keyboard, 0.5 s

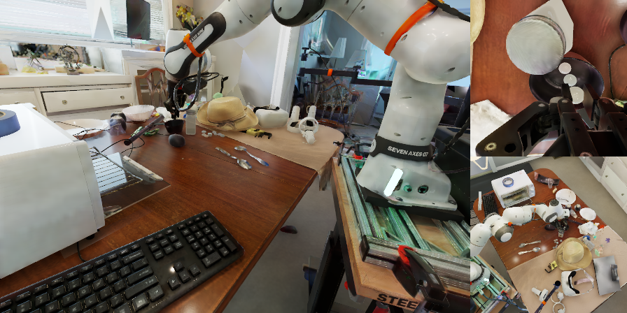R -244 273 989, -12 96 24, -40 17 -90, 19. Camera 356, 3 42 91, 100 -8 0

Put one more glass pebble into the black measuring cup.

> a2 f6 w7 q1 x19
